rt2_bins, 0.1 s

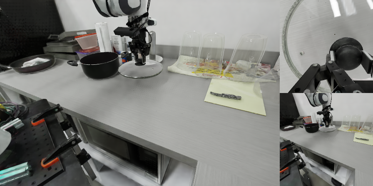R 642 94 121, 0 1 -100, -9 100 1, 46. Camera 191 -451 376, 52 66 -54, 75 -65 -7

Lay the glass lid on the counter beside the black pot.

0 128 128 122 128 128 128 238
